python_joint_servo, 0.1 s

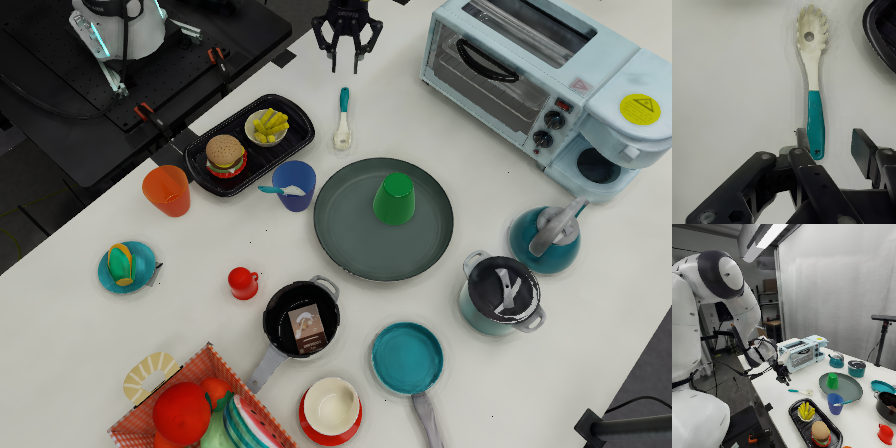R joints 40 14 -5 -139 -52 142 -46, 429 204 74, 30 -40 -86, -80 -60 0, 38. Camera 910 -370 857, -30 34 -89, 75 66 0
arm.servo_j([0.690, 0.246, -0.079, -2.426, -0.916, 2.478, -0.795])
arm.gripper.move(0.038)

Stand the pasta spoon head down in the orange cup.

arm.servo_j([0.658, 0.318, -0.119, -2.404, -0.995, 2.546, -0.775])
